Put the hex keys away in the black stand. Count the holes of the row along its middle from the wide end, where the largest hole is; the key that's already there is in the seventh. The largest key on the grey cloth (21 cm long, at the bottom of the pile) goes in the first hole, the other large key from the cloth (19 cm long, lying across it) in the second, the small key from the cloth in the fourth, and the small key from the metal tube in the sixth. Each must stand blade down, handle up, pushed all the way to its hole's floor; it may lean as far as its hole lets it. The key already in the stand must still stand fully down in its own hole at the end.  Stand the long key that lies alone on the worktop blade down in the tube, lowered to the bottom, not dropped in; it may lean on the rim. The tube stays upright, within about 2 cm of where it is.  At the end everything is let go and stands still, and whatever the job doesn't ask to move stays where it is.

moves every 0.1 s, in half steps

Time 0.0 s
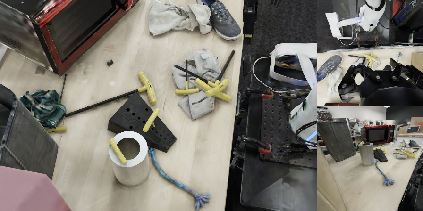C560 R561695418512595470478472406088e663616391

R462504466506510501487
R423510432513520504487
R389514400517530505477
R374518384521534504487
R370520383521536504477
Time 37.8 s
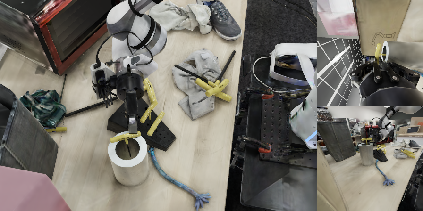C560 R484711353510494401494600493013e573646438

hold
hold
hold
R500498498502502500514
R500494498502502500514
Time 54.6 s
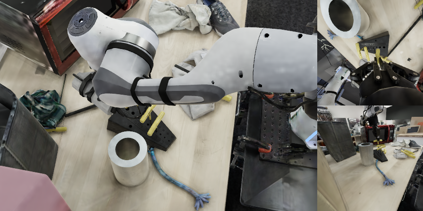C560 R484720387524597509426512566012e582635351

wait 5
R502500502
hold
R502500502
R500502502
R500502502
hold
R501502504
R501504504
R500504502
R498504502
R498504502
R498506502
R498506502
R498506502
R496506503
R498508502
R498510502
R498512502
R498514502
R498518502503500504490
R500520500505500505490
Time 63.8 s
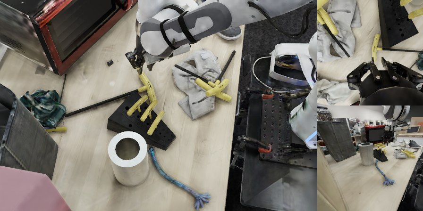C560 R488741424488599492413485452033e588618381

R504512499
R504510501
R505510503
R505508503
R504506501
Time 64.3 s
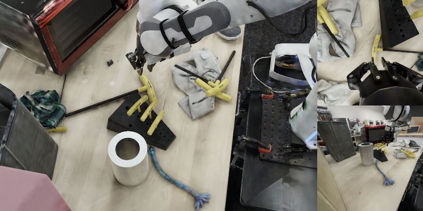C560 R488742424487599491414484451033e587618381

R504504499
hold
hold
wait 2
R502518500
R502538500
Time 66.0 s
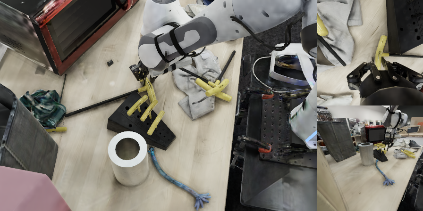C560 R490755423487599491414484451033e581623379

R489506508
R487506508
R489506508502500500468
R493504505502500500468
R496504503502500498471
R500502500500500498479
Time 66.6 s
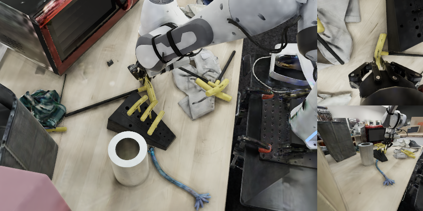C560 R488755424486599492415484451022e579624378

R502502500500500498479
R504502499500500498479
R506502499
R506502499
R506502499
R506502499
R506502499
R506502499
R506502499
R506502499
R504502499
R504502499
R504502499
R504502499
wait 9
R504488499
R504474499
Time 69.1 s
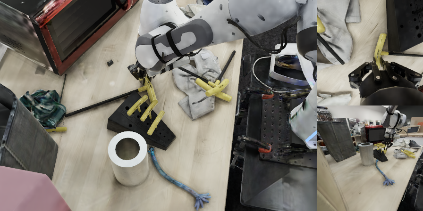C560 R488755424487599492414485450022e579624378

R502444500
R496414499500498502490
R491370497507490503490
R484334493511484504490
R479304485515476505490
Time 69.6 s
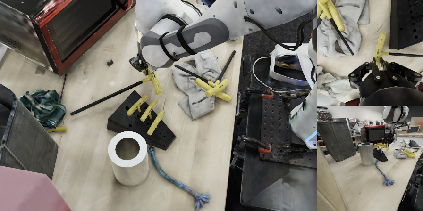C560 R491742427495600503418498443022e587620377

R478292479517472505490
R478292479517470503490
R480300479514468502490e620452696
R480356479503478504490e587470682
R478358481501478504490e572486678
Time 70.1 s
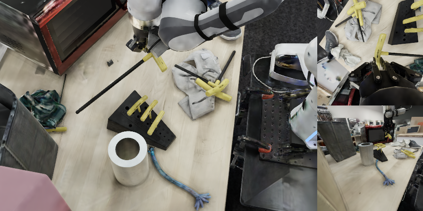C560 R491711426500597524431517430022e605611391

R477340486505474505490
R473320476511468504490
R470310471515466503490
R469316461518464501490e522498519
R470326457524460498490e508496490
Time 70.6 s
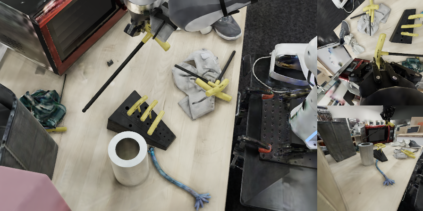C560 R490685422498593537447531421022e611610404

R467342449528456495490
R466352443532456494490
R462366434533454492490
R458374424537454491490
R454384413537452489490
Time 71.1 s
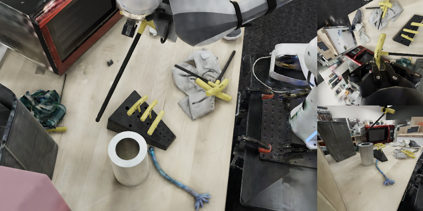C560 R485664410491582557471552420022e609609397

R453390407539452489490
R452400403538452487490
R452406401540452487490
R451414397540454487490
R451420395540454487490
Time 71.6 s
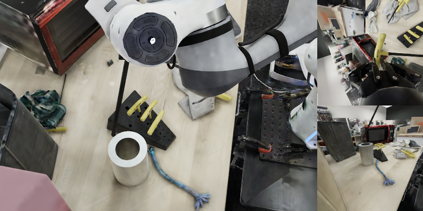C560 R478652391479565573498574433022e607611382

R450430391540454487490
R450436389540452487490
R447446385538452485490
R443452382538452485490
R444458388534454486490
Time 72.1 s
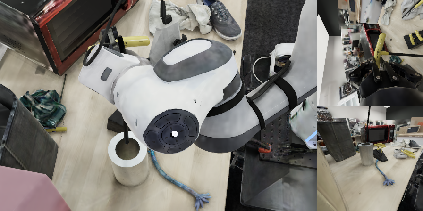C560 R472647370463546581520589458022e605614369

R445460398532458488490e485518462
R454464421523466490490e486512476
R459466440515472491490
R464466468505480495490
R471464485499486496490
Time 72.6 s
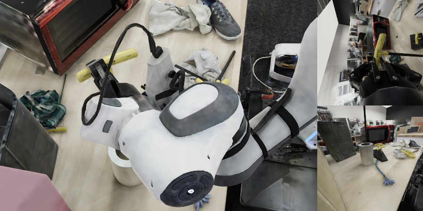C560 R468646358454535581529593477022e604617363

R474466492495488497490
R479468494495490497490
R478470492494490499490
R480472491494490499490
R484476493496492499490
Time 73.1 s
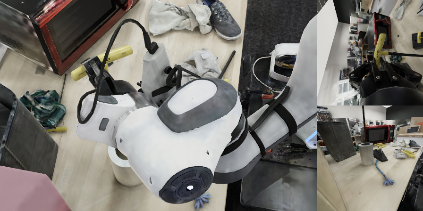C560 R466643357451535580530593477022e603617363

R491484495496494499490
R498494498
R502500500
R504504499
R504506499
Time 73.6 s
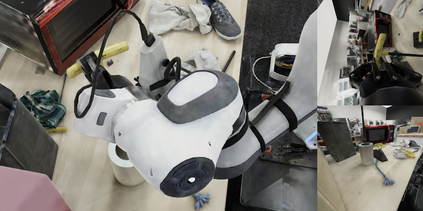C560 R465641357450536578531592477022e603616364

R504508499
R504508501
R502508502
R502506502
R502504502
R502504502
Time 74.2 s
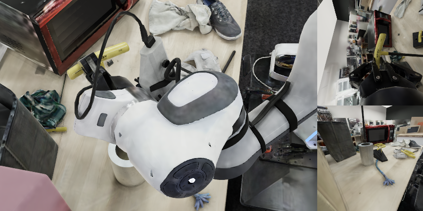C560 R465642357450537578531592477022e603616364

hold
hold
hold
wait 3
R503526495
R505552495502502502490
